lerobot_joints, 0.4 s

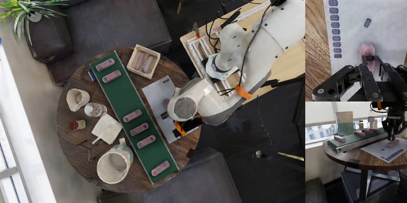R joints 5 -20 11 -142 4 123 103, 412 119 50, 1 0 -100, 100 3 1, 16. Camera 510 96 963, -3 -7 -100, -89 45 0
{"j1.pos": 4.6, "j2.pos": -20.4, "j3.pos": 11.4, "j4.pos": -142.2, "j5.pos": 3.6, "j6.pos": 122.7, "j7.pos": 102.7, "grip.pos": 19}

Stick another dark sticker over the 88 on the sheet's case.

{"j1.pos": 4.6, "j2.pos": -20.0, "j3.pos": 11.9, "j4.pos": -142.6, "j5.pos": 3.7, "j6.pos": 123.2, "j7.pos": 103.1, "grip.pos": 0}
